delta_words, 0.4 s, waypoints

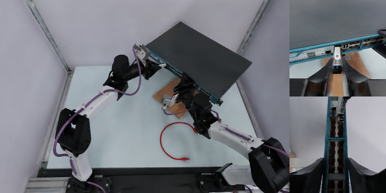R 156 632 529, -40 -3 91, 3 -100 -2, 42. L 44 601 584, 87 -1 49, 49 2 -87, 13. Camera 925, -2 83 56, 100 3 0

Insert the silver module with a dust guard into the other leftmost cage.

R left 1 up 1 away 6 tipaway 0 close 7 L right 9 down 3 near 2 tipaway 0 close 13
